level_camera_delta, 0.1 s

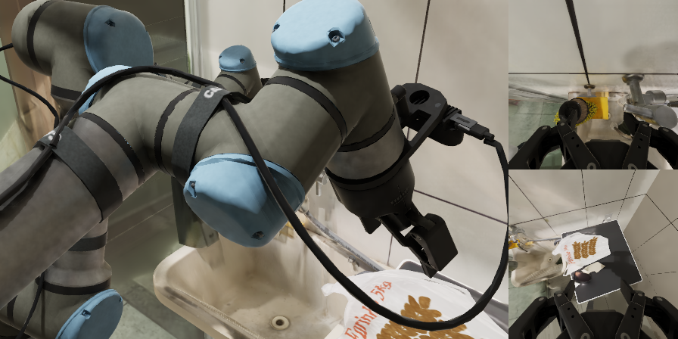R 169 392 494, 41 87 27, 55 0 -83, 87. L 39 672 1233, 27 91 33, 77 0 -63, 88. Camera 1163, 0 51 86, 100 0 0

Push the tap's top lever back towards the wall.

R500500500500500500501 L496497500500501500500
